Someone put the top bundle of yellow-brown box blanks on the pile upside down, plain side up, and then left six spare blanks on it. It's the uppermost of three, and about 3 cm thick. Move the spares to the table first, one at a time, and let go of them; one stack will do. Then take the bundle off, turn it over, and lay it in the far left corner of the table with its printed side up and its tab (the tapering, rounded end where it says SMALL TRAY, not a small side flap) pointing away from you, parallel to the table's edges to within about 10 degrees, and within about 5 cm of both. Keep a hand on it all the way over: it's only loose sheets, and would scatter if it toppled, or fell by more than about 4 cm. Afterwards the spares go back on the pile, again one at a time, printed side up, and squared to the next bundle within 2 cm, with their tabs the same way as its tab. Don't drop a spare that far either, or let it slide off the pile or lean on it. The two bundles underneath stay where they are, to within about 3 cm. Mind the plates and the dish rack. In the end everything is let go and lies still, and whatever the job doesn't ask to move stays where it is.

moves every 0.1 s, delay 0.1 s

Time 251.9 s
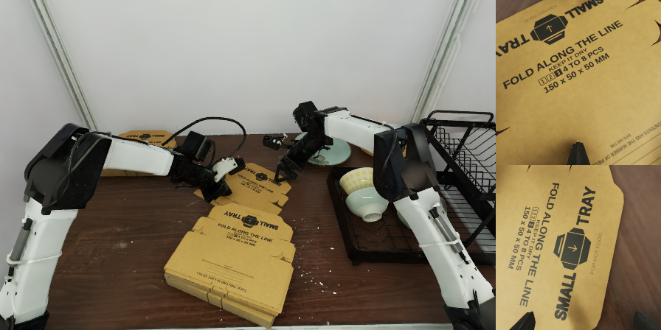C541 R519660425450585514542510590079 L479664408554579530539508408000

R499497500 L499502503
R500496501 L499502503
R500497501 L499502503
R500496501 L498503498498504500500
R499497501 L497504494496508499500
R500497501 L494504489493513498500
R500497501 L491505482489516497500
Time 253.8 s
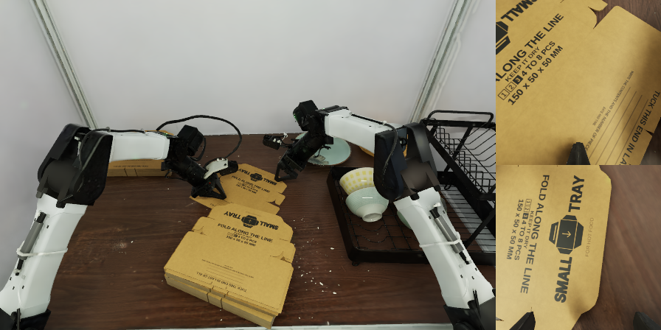C541 R519659425450585514542510590079 L475664404563578495504490401000

L527504480496506501500
L525504481497506501500
L517504486497504501500
L511503490497502501500
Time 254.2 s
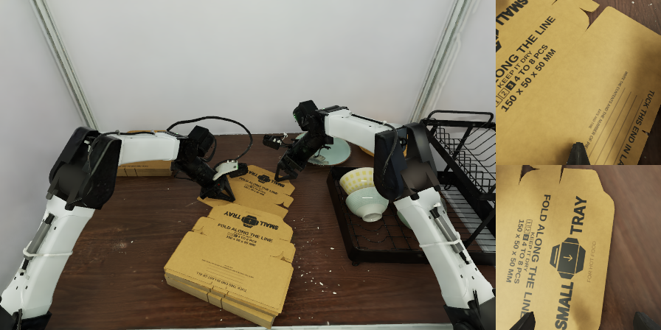C541 R519659425450585514542510590079 L483664401563577492498490400000

L506503491497501502500
L504503492497501502500
L505503492
L504503492
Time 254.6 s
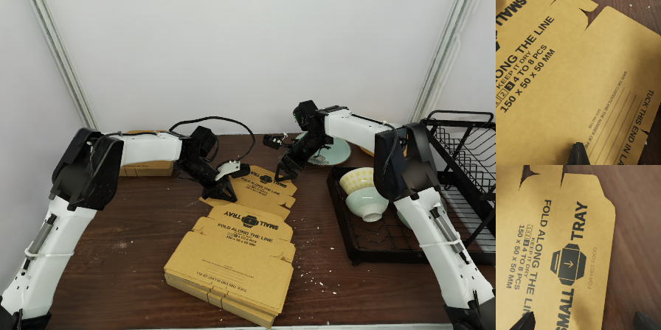C541 R519659425450585514542510590079 L483664401563577491498490401000

L504503492
L504503492
L502503493
L500503495
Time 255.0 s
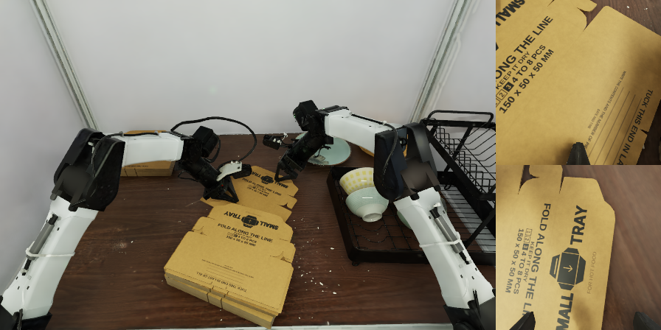C541 R519659425450585514542510590079 L484664400563577490497490401000

L499503496
L499503496
L499503496
L499503497
L499503497
L499503497
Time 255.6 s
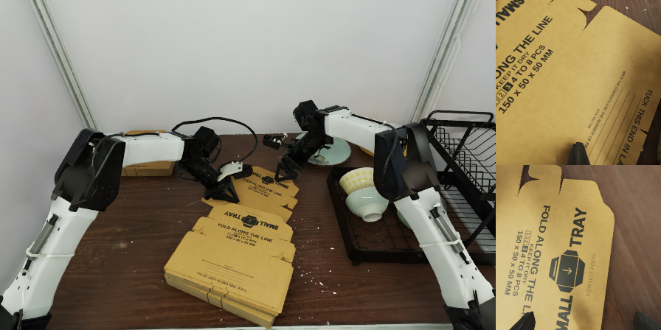C541 R519659425450585514542509590079 L484664399562577490497489401000

L498503497
L498503497
L498503497
L498503498
L498503497
L498502497
L500497499500500499500
L502492501501501498500
L506485503502502495500
L509477505503502493500
L512468506505503490500
L515459509506503487500
L517452512508503485500
L519444518511503483500
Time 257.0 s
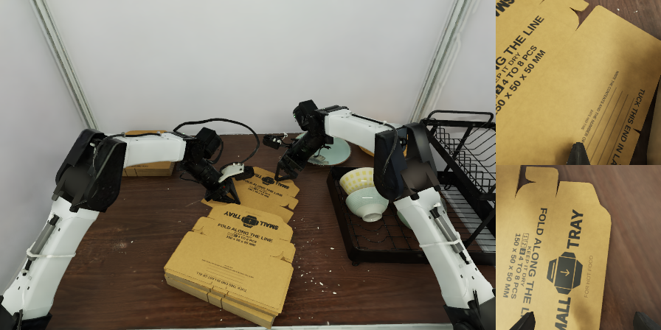C541 R519659425450585514542509590079 L486664396562577485495485401000

R502503498 L508441531501493481500
R504504495 L498439542491483479500
R507506490 L491439550479472478514
R508508485 L483445554469465478508
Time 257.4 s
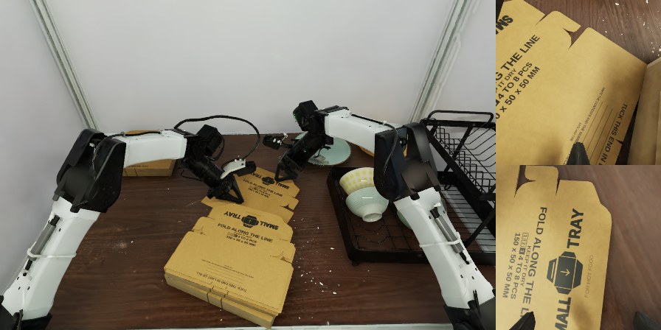C541 R519660424450586513542511590079 L487658397569570482503473404001

R507504489 L481450556463462478512
R504500495504500501500 L485448556463461477500
R502500500504500502500 L488445555467463477510
R502504500503500501500 L487444554470465478507
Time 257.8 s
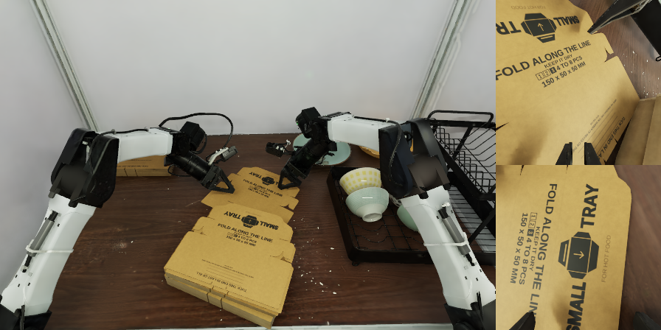C541 R521662420450586512542511590079 L481656407580557484534434433015

R502505500 L481449549470467480511
R502505500 L476450547471468481508
R502504500 L468454544481475483515
R502505500 L463456542492481485511
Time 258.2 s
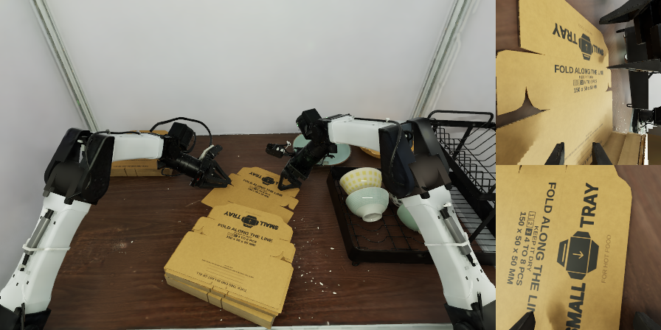C541 R521663420450586513542510590079 L475659413587548490546413481029

R502505499 L464460549505488486511
R502505499 L467470554513491488505
R502505499 L477478546515495489500
R502505499 L485485537515497491500
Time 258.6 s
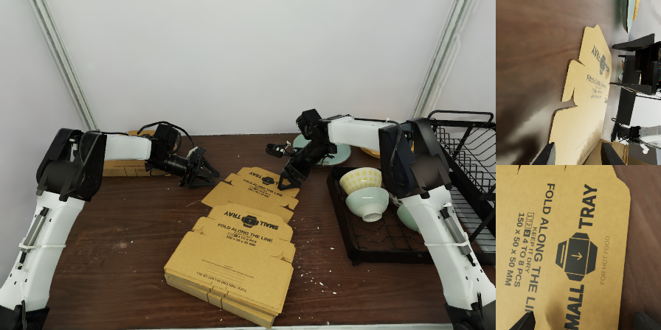C541 R521663420450585514542510590079 L466661420590543496543410495040

R503505498 L491478528515499492500
R503505498 L491479528516498495500
R503504498 L490479528516497496500
R502502499 L489479527516497497500
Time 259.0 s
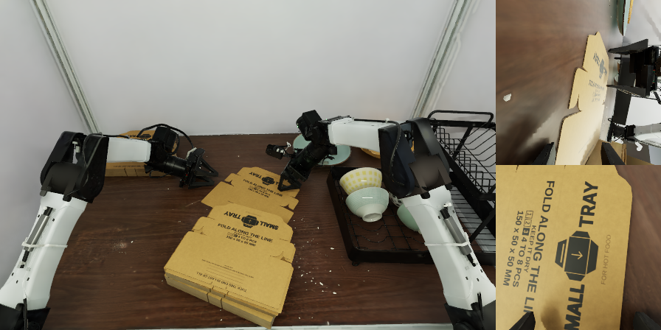C541 R521664420450585514542510590079 L467661420592540495540408495040

R502502499 L489479527516497497500
R502502499 L489479527516497497500
R502502499 L490479526516497497500
R502501499 L491480524514497497500
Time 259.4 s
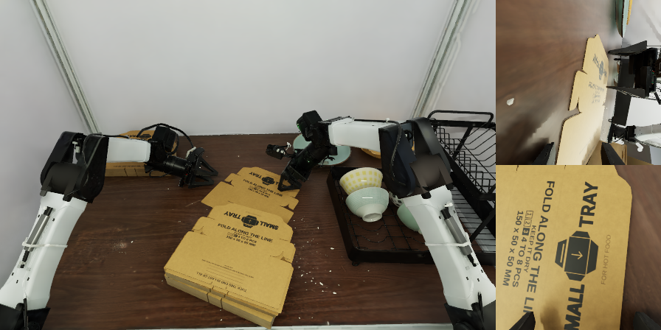C541 R521664420450585514542509590079 L465661422592540497540409493040

R502501499 L496480518513499497500
R502501499 L502481511510501497500
R502501499 L506484504507502498500
R502501499 L506489500504502498500
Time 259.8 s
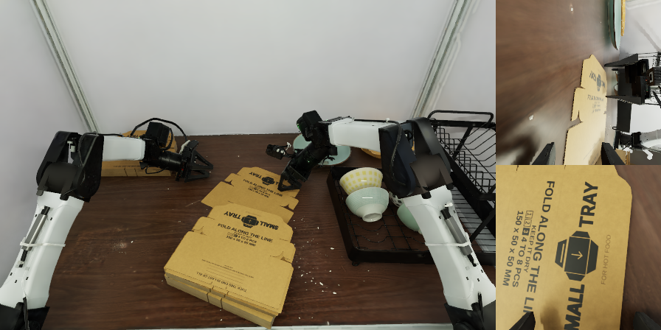C541 R521664420450585515542509590079 L462658428592539504539409485040

R502502499 L505493497
R501501499 L503494497
R501501499 L503495496
L502495496
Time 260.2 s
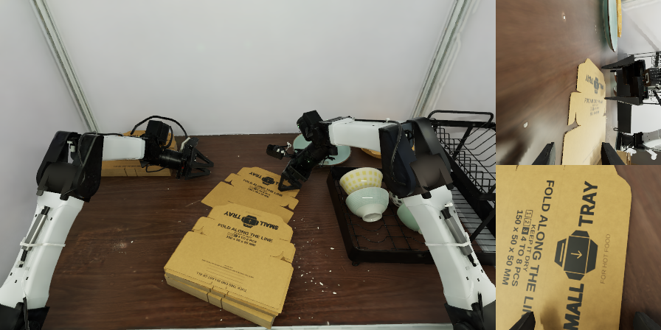C541 R521664420450585515542509590079 L463657428592538504539409483040

L502495496
L502495496
L502495496
L502496497
L501496497
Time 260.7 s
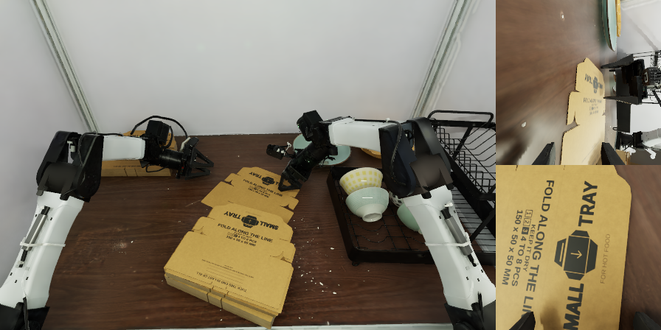C541 R521664420450585515542509590079 L463657428593538504538409483040

L501497498
L500497498
L499499499
L499500499
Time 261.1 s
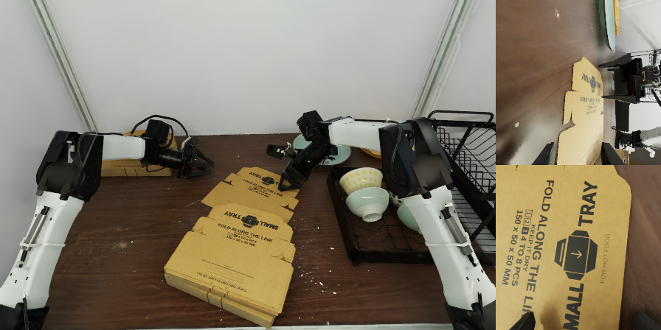C541 R521664420450585515542509590079 L463656428593537503537409483040

hold
L499502499
L499502499
L499502499
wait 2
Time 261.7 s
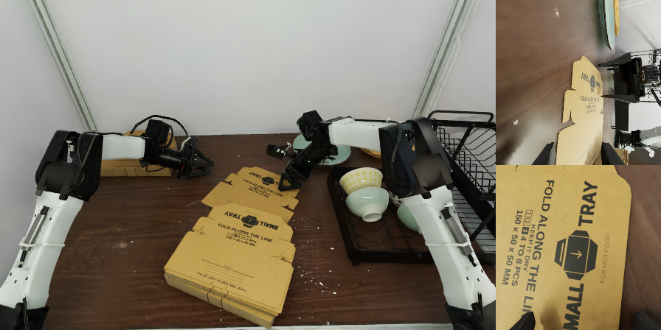C541 R521664420450585515542509590079 L463656427593538503538409484040

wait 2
R500501500
R499502499
R499503498
R499504497
R499505497
R500505497
R500504497
R500504497
R499505497
R500504497
R500504497
R500504497
R499504497
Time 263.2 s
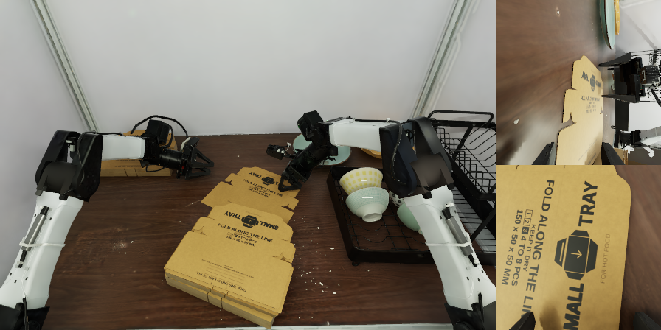C541 R521664420449585515542509591079 L463656427593538503538409484040

R500504497
R500504497
R500504497
R500504497
R500504498
R501503498
R501503499
R501503499
R500503500
R500503499
R500503499
R501503500
R501503500
R500502500
R500502499
R500502499
R499501497
R497500494
R495500492
R494500491
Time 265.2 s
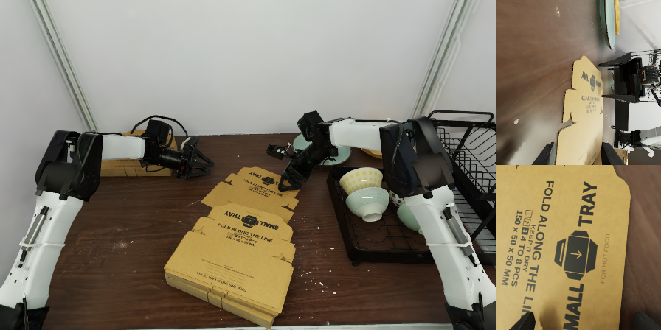C541 R521664420449584516542508590079 L463656427593538503538409484040

R490499489
R488499488
R484499488
R480499488498498500500
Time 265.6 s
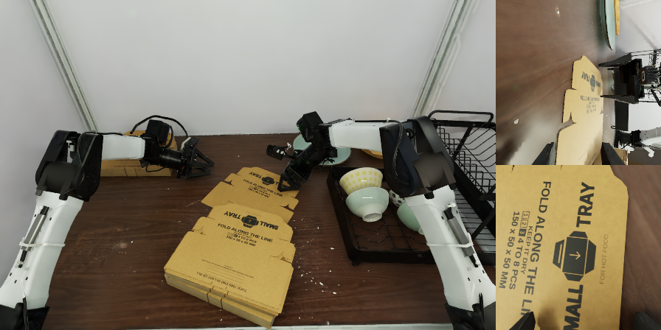C541 R521664420451585518544506589079 L463656427593538503538409484040

R477499489498497501500
R473498489498496502500
R472498491498496502500
R473499495499496502500
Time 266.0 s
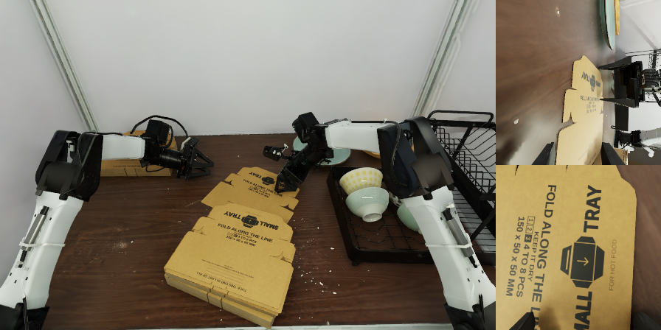C541 R518664419452586518545507589080 L463656427593538503538409484040

R476498498499496503500
R478499498499496503500
R481499497499496503500
R483499496500496503500
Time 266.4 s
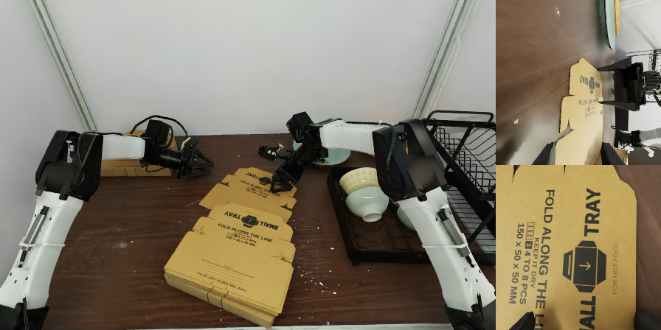C541 R516664419453586517545508589080 L463656427593538503538409484040

R484500495500496503500
R484500496500496503500
R484500495500496503500
R484500495500496503500
R485500495500496503500
R487500495499496502500
